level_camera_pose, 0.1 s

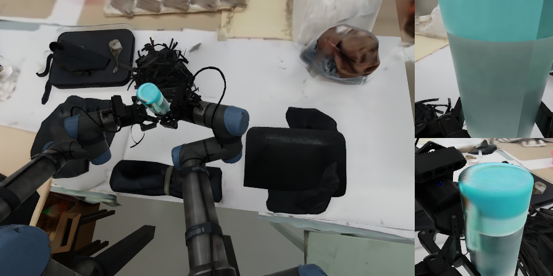R -188 599 265, -83 42 37, 41 0 91, 87. L -211 670 278, 89 31 34, 36 0 -93, 71. Camera 870, -4 97 23, 100 4 0
R453650316417542537541500591087 L447668320589531534536500407071

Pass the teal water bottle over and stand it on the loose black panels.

R465645311420544541546500589088 L443667318589531534536500407030
